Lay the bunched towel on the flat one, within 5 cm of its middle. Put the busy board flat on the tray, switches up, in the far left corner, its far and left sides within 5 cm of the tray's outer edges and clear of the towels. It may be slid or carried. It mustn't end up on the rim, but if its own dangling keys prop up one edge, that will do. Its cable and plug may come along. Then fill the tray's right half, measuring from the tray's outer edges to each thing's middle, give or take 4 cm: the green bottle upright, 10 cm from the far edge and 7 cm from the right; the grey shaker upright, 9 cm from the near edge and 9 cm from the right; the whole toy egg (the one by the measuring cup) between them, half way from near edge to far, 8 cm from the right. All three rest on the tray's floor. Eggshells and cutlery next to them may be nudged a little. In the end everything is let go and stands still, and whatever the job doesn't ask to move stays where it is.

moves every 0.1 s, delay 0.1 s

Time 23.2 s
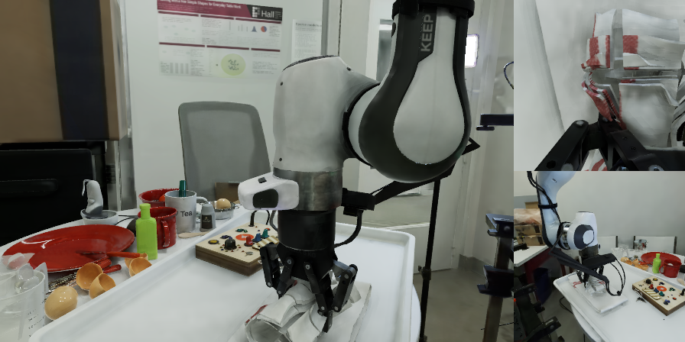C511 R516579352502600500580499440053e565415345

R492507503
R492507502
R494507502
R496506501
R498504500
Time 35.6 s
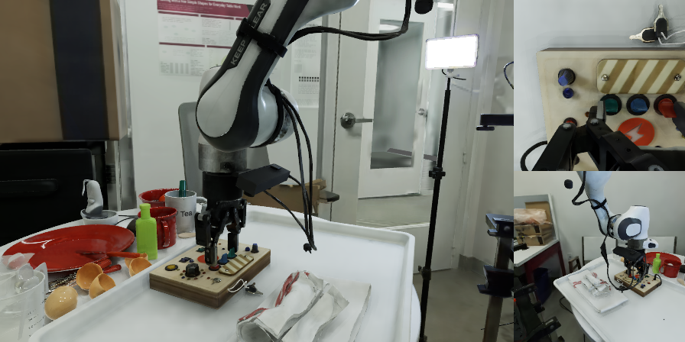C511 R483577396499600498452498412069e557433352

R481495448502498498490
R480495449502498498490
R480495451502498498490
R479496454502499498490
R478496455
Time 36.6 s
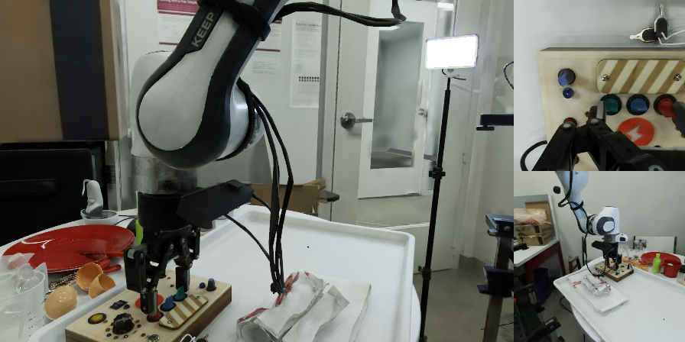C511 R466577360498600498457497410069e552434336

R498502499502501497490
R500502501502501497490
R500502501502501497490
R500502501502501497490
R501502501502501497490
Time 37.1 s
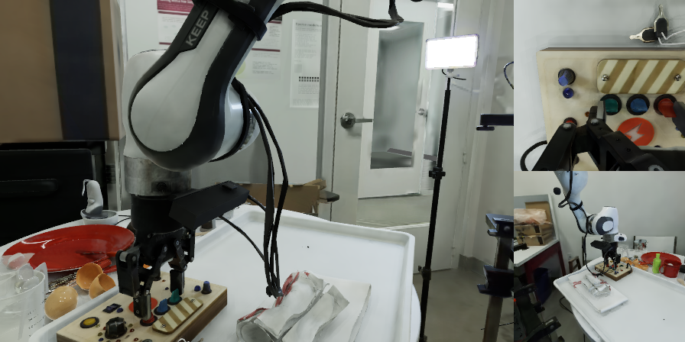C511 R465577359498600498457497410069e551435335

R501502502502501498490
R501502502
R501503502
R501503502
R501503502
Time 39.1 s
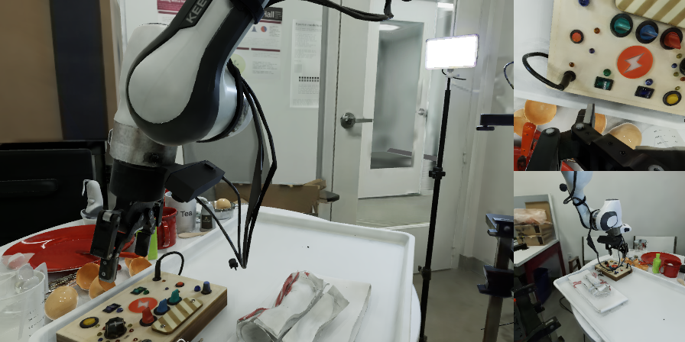C511 R448566365476597499486496401088e553435343

R448507523502465529490
R454510519501472525491
R459509515501479521500
R469503509501487515500
R476496503501493511500
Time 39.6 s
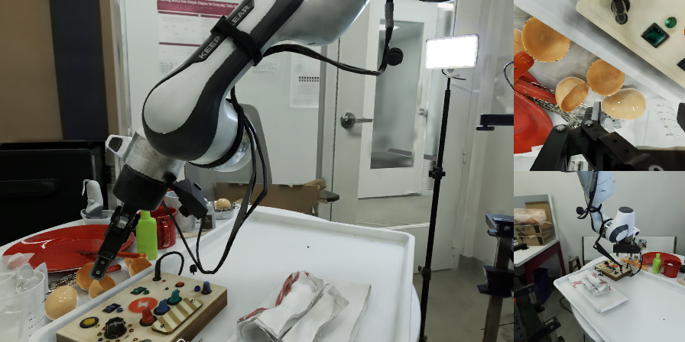C511 R436570372454588486523496403077e557449362

R482491498502496508500
R485487497502497506500
R489487497502497505500
R491487499502497504500
R494490499501498503500
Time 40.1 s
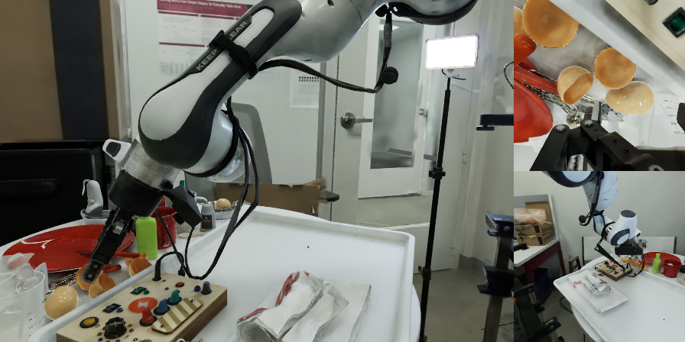C511 R432570373450585485527499404077e558454364

R497494500
R500497501
R502499501
R502499501
R502500500
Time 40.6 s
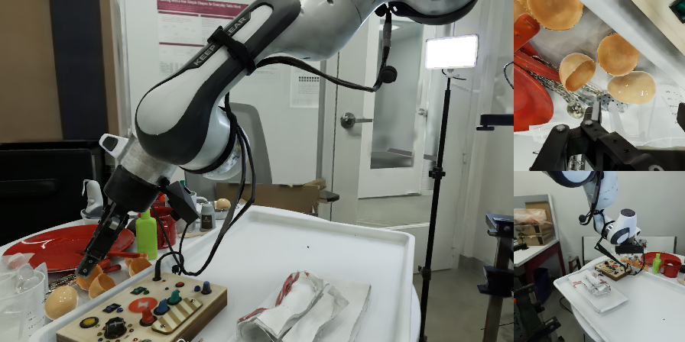C511 R430568373448584485528500404077e558454364

R502500499
R502500498
R502500498
R502500498
R502500498
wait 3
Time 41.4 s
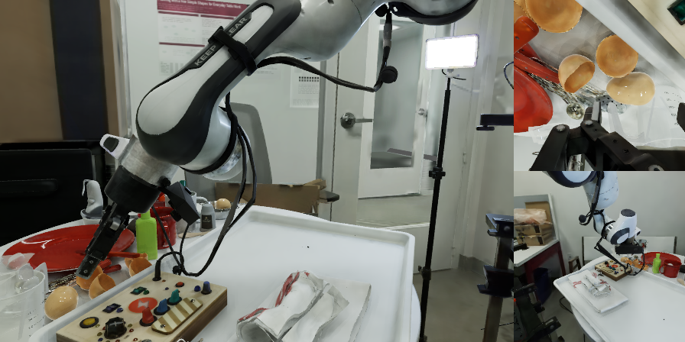C511 R431568372448584485528500404077e558455363

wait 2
R492503497501500497500
R483508494502500495500
R480514493502500494500
R477520494501501495500
R479526496501501497500
R483532500
R486532503
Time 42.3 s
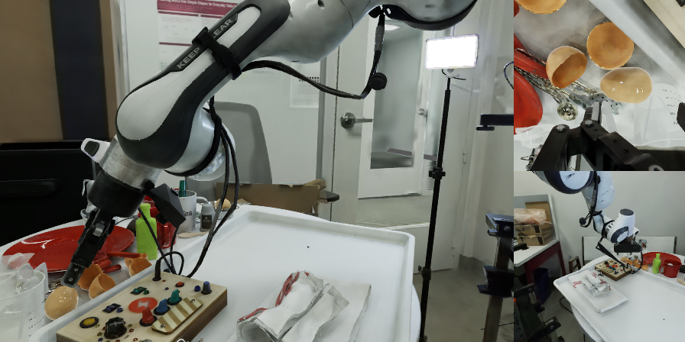C511 R426571369452586485530500405077e555459359

R488529504
R488525504
R489522503
R489521502
R490521502
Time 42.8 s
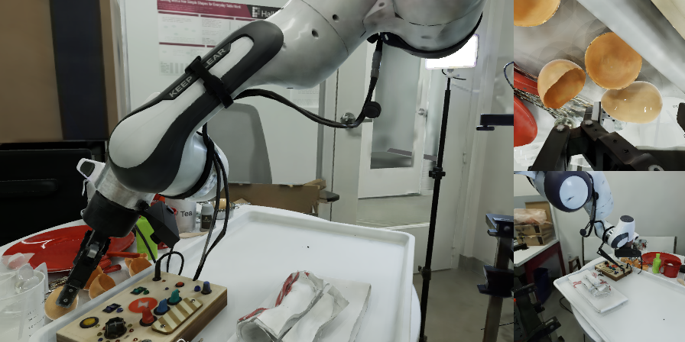C511 R424578369452586485529499404077e553468356

R491517502
R493513503
R495510503
R496508503
R497507503
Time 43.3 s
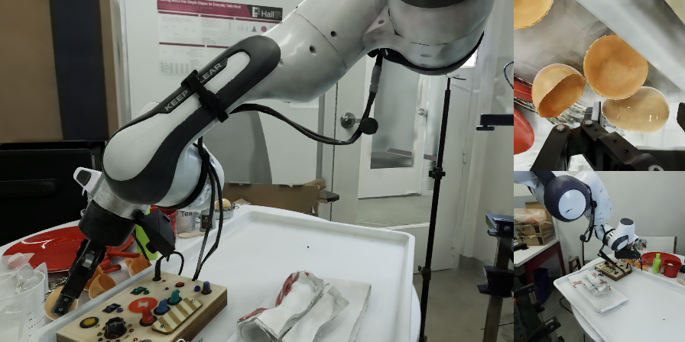C511 R422581369451586485528499404077e553474354

R498507502
R496505503
R496502504
R497500504
R498499505
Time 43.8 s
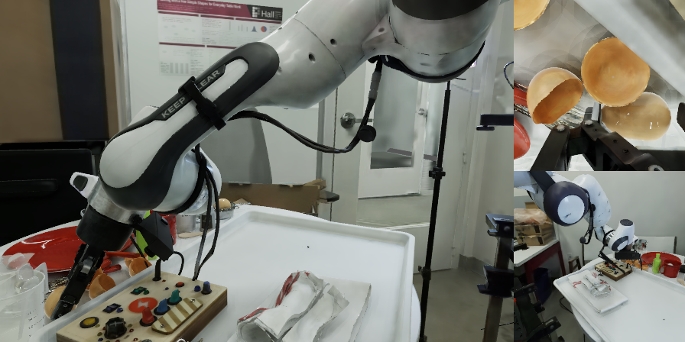C511 R422584368453587485529500404077e553476352

R499497504
R499496504
R499496502
R499496501
R500497500
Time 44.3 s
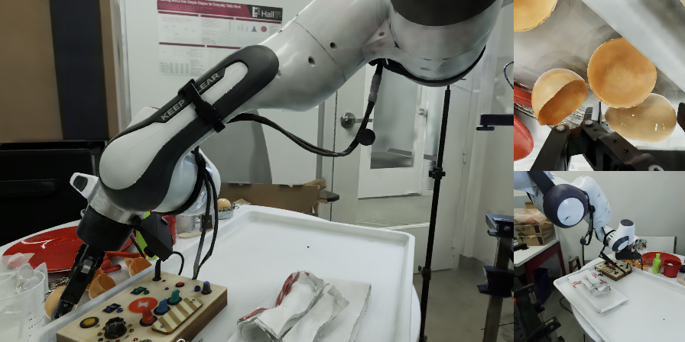C511 R422584369453587486529500404077e553478351

R500498500
R500498500
R500498500
R500498500
R500498500
R500498500
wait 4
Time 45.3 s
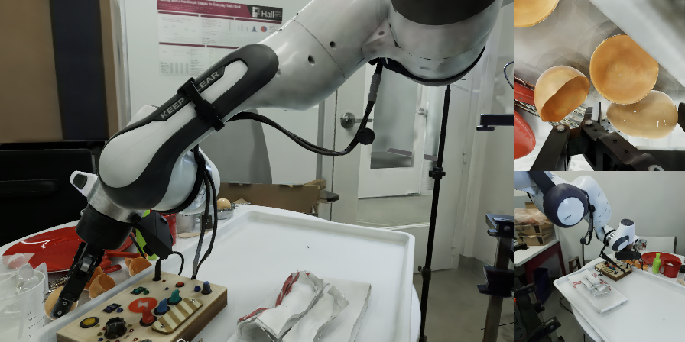C511 R421583370452587486528500404077e553477351

hold
hold
R502500499500500500460
R502500499500500500460
R501500499500500500460
R501499500500500500460
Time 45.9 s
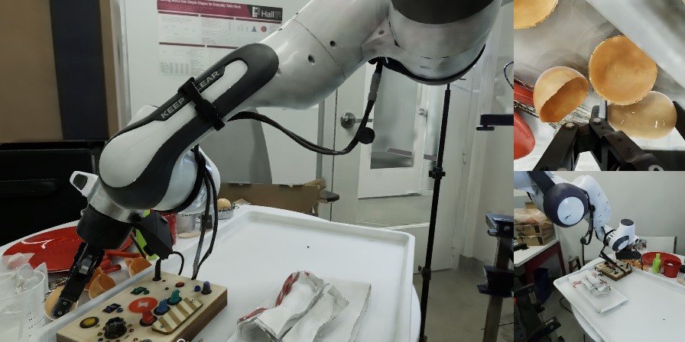C511 R422583369453587486528500404065e553477352

R500499500500500501460
R500499500500500501460
R504492502
R508485503
R513478504
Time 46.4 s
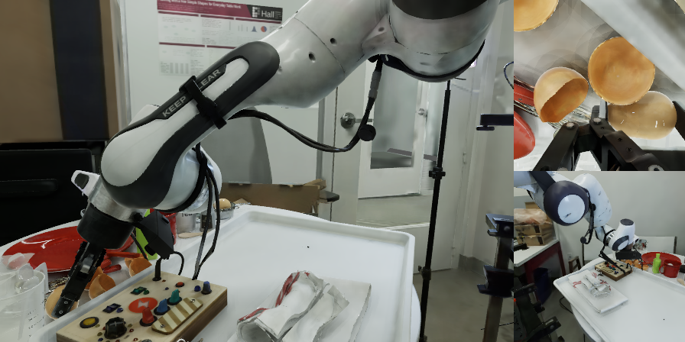C511 R422583370452587486528500404065e553475353

R518472505
R524465505
R530459505
R535456507
R540455508
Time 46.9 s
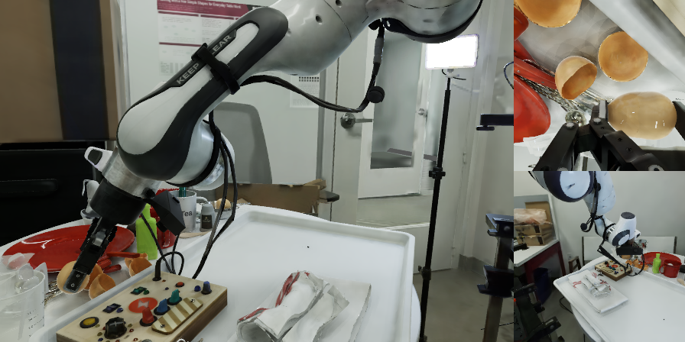C511 R427572372451586486527500404065e555460359

R549462515500503497490
R556468521500507497490
R567483532500513496490
R575494541499518496490
R580502548499521495490
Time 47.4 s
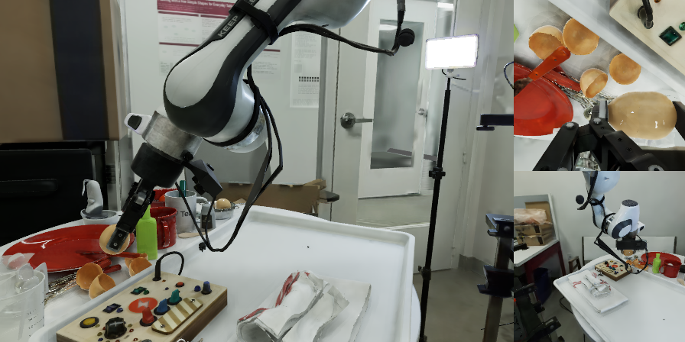C511 R443560381452587490520500402065e563440367

R580505552499523495490
R578504553499524495490
R575503552500524495490
R573502552500524496490
R571501551500524496490
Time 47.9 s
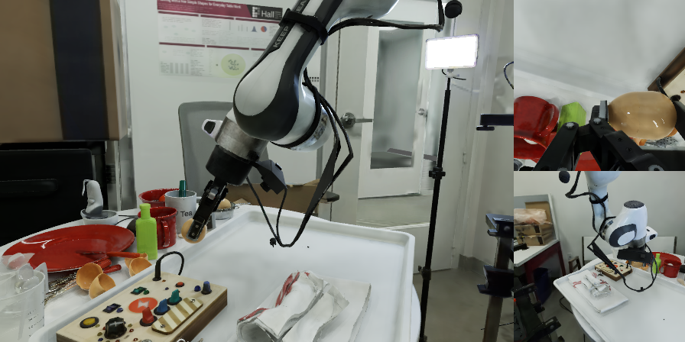C511 R473564401456590501493498400065e573429373

R570502552500524496490
R570502553500524496490
R569502554500524497490
R568503554500524497490
R567503554500524497490
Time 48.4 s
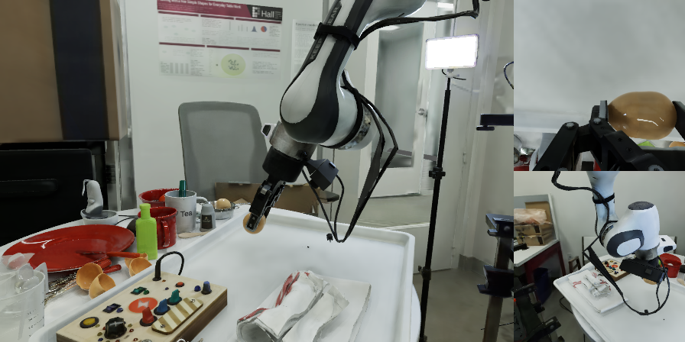C511 R501567420463592513464499407065e581423377

R566504555500523497490
R563504554500523497490
R560504553500522497490
R547508543500519498490
R534512534500515499490
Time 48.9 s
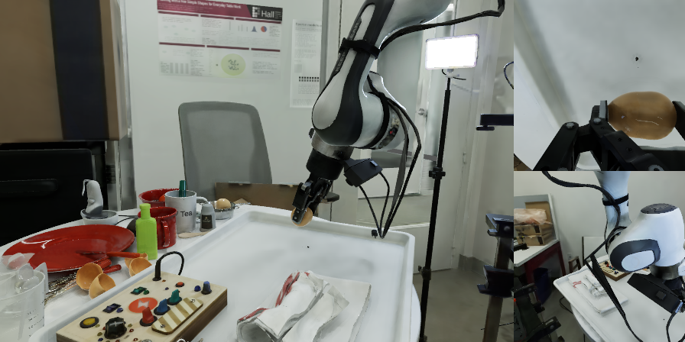C511 R529570439473594521440501420065e588422381

R516522522500510500490
R504532515500506500490
R496537511501504500490
R492537512502503501490
R490529514502502501490
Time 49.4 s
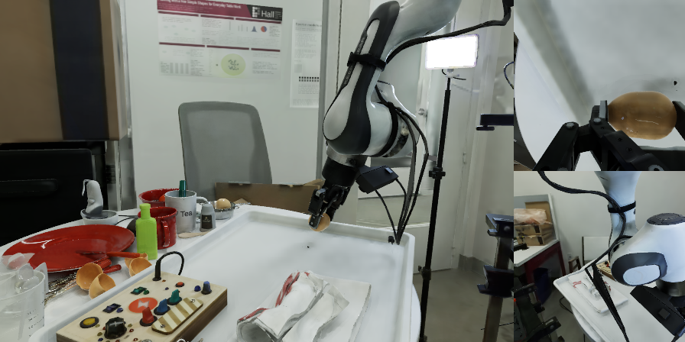C511 R538576443477595522433501426065e590425384

R489520515502502501490
R489511515502501501490
R489507515503501501490
R490505514503501501490
R490506513
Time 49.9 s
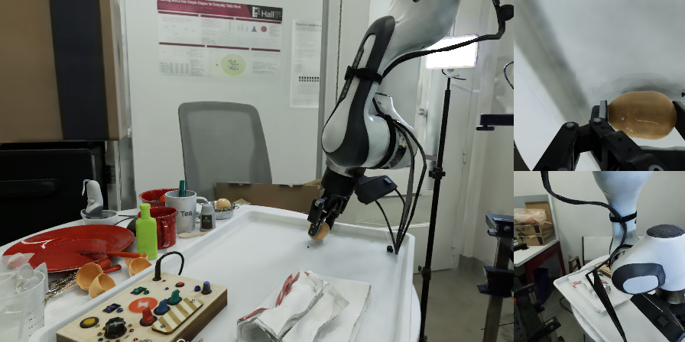C511 R538580444477595522432501427065e588430386

R491506511
R493505509
R496503506
R499501504
R501499502
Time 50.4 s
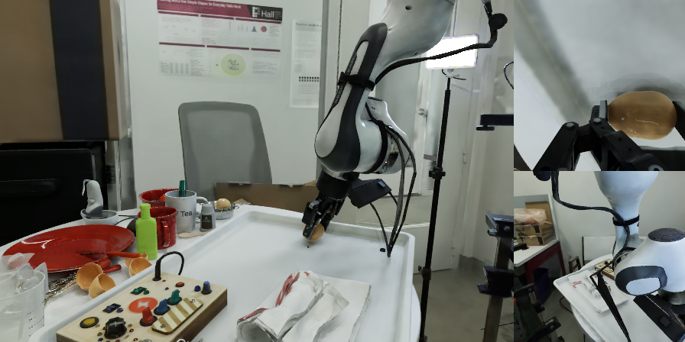C511 R535582446476594524431501428065e587432386

R502499500
R503499499
R502499499
R501499498
R501499498
R501499498
R501499498
R501499498
R501499498
R501499498499500500523
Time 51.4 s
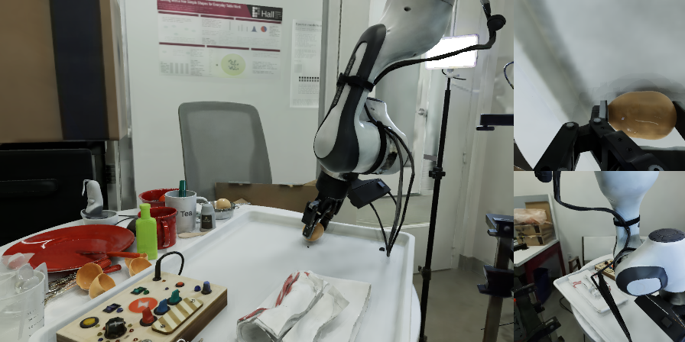C511 R535582447476594525432502427065e586433386

R501499498499500500523
R501499498499500500523
R501498499499500500516
R503486497499500500507
R504474494
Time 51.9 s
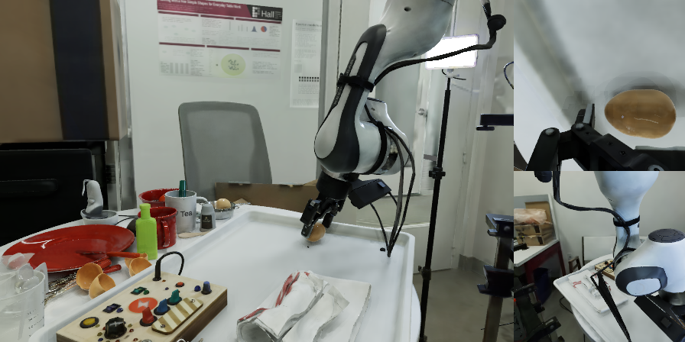C511 R535582447476594525432502427088e586432386

R490466496500501501500
R476461499
R451459504500502502500
R432458508500503502500
R416464514501503502500
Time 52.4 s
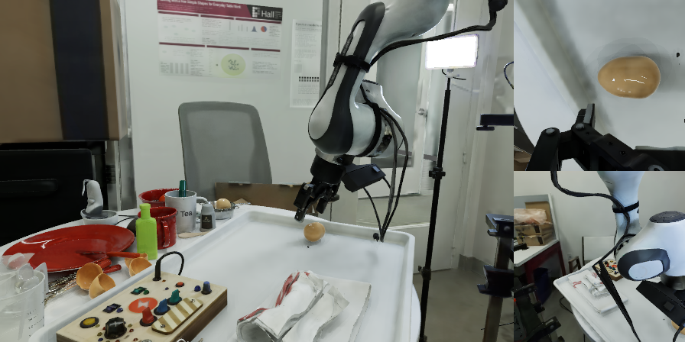C511 R529571448475593526431502427088e584426381

R407470518501504503500
R403481522501504503487
R403492526502505503487
R407504529503505503479
R410513531503505503488
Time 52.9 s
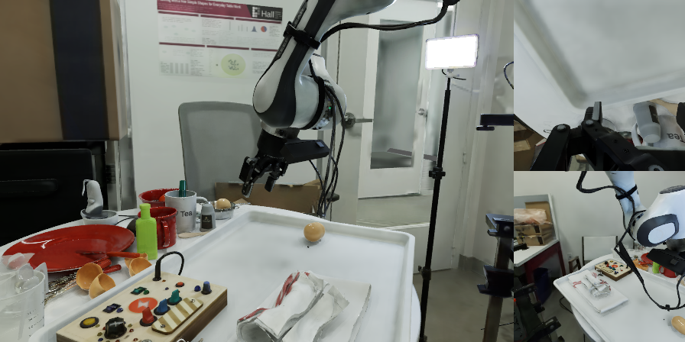C511 R496558452472592528429500429075e571428369

R427518527503504502486
R442519524503503502495
R463517518503502501500
R478513514
R488509510
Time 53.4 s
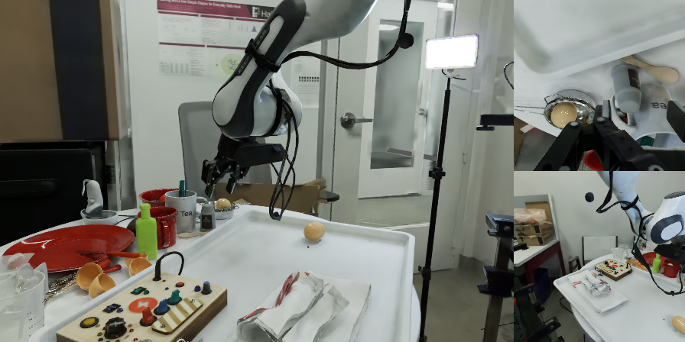C511 R475560458470590531427500432060e561444366

R492506507
R494505505
R494504503
R495503502
R497502501
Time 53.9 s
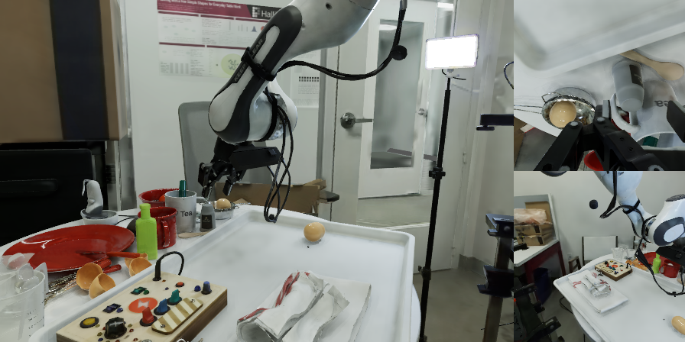C511 R473562459470590532426500432060e561448367

hold
hold
R502498501
R502498500
R502499499
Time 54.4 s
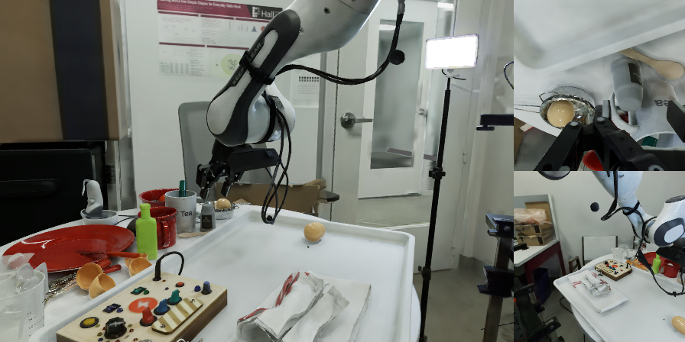C511 R472562460471590533426500432060e560450366

R502499499
R502499499
R502499499
R502499499
R502499499
R499511502
R497522506
R492533510
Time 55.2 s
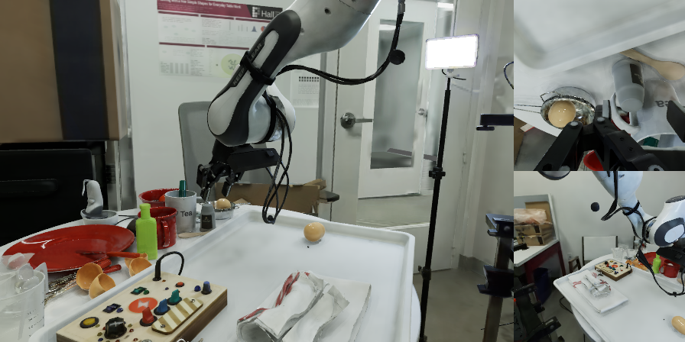C511 R473563460471590532426501432060e560451367

R487541515
R483542516
R481539517
R483527513
R485516510502500503500
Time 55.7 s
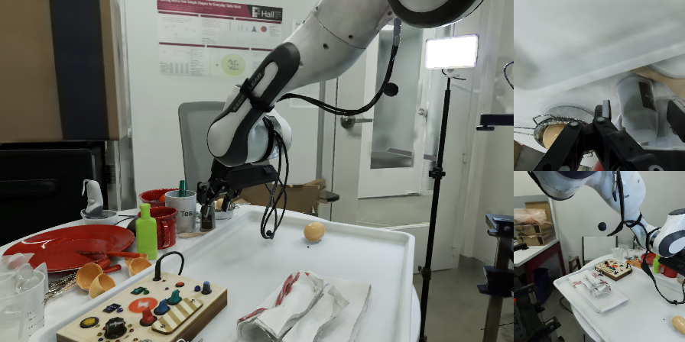C511 R472575463473591531426501433060e561464369

R488507507
R490502505
R492501504
R494501503
R496502503
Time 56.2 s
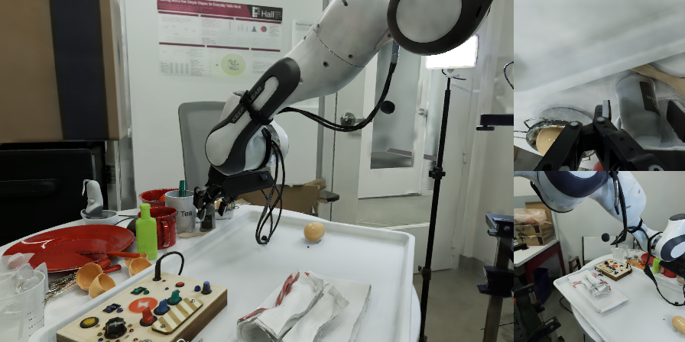C511 R469577464471590532426500433060e562471370

R498503502
R499502501
hold
hold
R500498500
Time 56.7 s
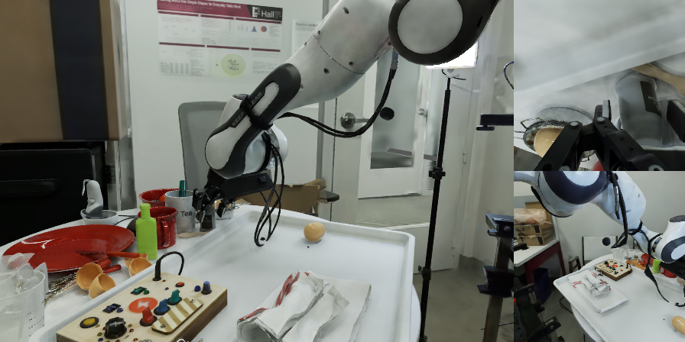C511 R468578465471590533426500433060e563474370

hold
hold
hold
R501499499499500500460
R501499499499500500460
R500499499499500500460
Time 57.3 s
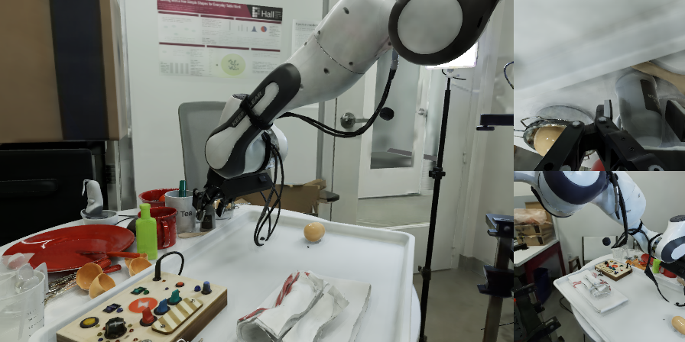C511 R468578465471590533426500433053e563474370

R500499499499500500460
R500499498499500500460
R500499498499500500461
R502494496499500500461
R505489494
